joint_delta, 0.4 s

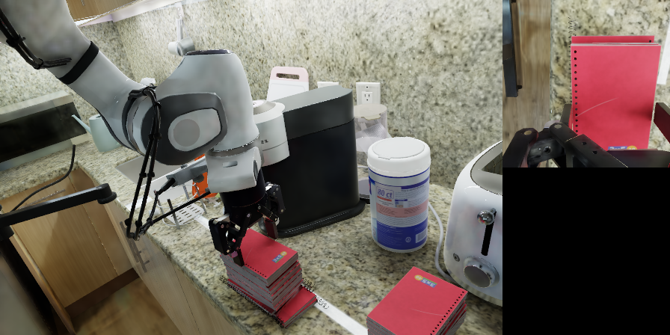R joints 25 23 -16 -128 11 150 85, 538 81 110, 0 0 -100, 100 9 0, 81. Camera 302 -333 498, 48 76 -43, 77 -60 -20

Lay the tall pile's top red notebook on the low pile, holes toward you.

R524431471499466434519507
